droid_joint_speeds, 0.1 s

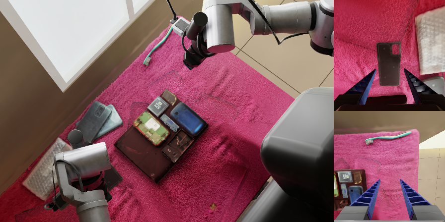R joints -52 -54 47 -92 -58 79 -43, 442 -249 95, 26 -1 -97, -3 -100 1, 59. L joints -49 36 -38 -71 44 90 -25, 427 243 28, 2 17 -99, 99 -14 0, 86. Camera 169 193 1183, 20 -22 -95, -76 -65 -1

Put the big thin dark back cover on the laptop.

[0.00, 0.00, 0.00, 0.00, 0.00, 0.00, 0.00, 0.44, 0.01, -0.03, -0.02, 0.07, -0.03, -0.08, 0.01, 0.16]
